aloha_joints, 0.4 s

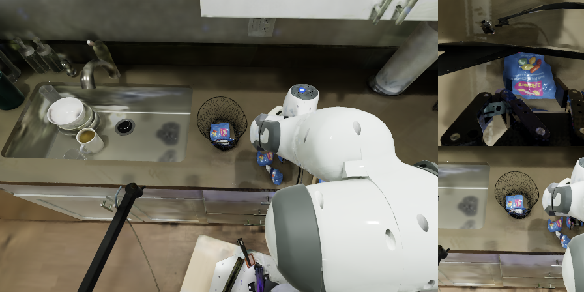R joints 58 15 -42 -136 10 144 -96, 486 112 11, -1 -10 -100, -96 -27 4, 56. Camera 41 236 813, 45 14 -88, 29 -96 0
[1.006, 0.261, -0.733, -2.366, 0.173, 2.520, -1.680, 0.64]

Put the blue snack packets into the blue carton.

[0.999, 0.265, -0.713, -2.373, 0.217, 2.560, -1.694, 0.50]
